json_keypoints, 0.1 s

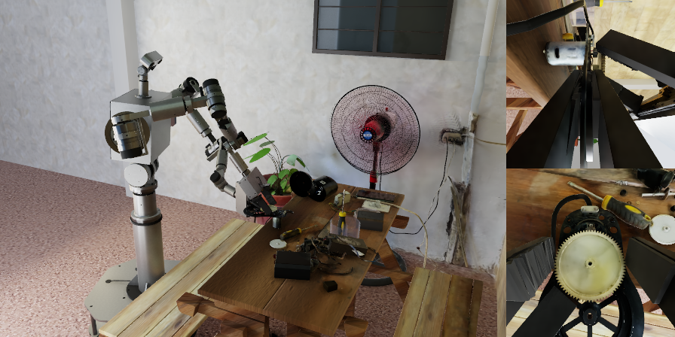R 499 -146 92, 59 -10 -80, -17 -99 0, 71. L 460 -107 65, 67 -74 1, -1 0 100, 6. Camera 617 -1835 875, -10 93 -34, 99 11 0
{"right": {"points": [428.3, -134.0, 187.9, 506.5, -100.8, 91.6, 491.4, -191.0, 91.7]}, "left": {"points": [379.3, -18.2, 64.3, 459.5, -107.4, 78.3, 459.6, -107.5, 51.9]}}

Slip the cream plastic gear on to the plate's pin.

{"right": {"points": [428.1, -134.1, 187.8, 506.5, -100.6, 91.6, 491.4, -191.3, 91.7]}, "left": {"points": [382.4, -15.1, 64.4, 463.2, -103.8, 74.7, 463.3, -103.8, 54.3]}}
